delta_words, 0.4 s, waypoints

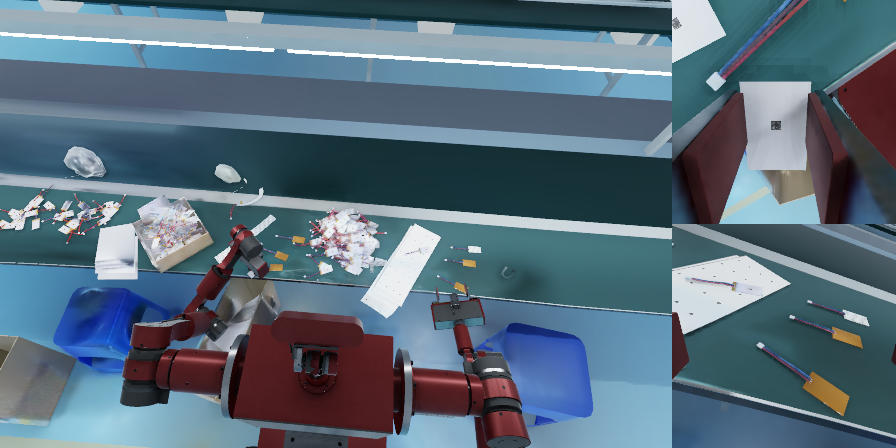R 421 1214 494, 8 35 93, 96 -29 3, 92. L -305 1298 606, -1 100 0, 74 1 -67, 26. Camera 1335, 1 84 53, 100 -1 0

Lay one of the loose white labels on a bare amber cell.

R right 0 tipaway 0 L right 39 up 1 away 16 cw 24 close 3
